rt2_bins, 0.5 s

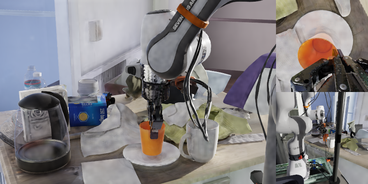R 303 -283 91, 3 -10 -99, -27 96 -11, 4. Camera 186 637 492, 17 -94 -29, -98 -17 0

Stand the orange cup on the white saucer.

0 128 128 123 128 128 128 255
